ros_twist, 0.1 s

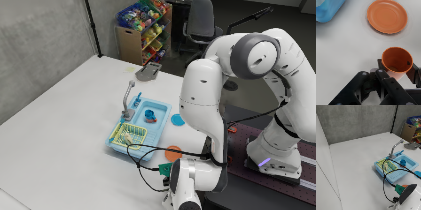R 341 214 65, 25 -57 -79, -86 -51 9, 38. Camera 295 543 907, 27 -62 -74, -92 -40 0

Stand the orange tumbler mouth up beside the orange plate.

twist: {linear: {x: 0.013, y: -0.082, z: -0.039}, angular: {x: -0.40, y: -0.36, z: -0.01}}
gripper: {position: 0.000}
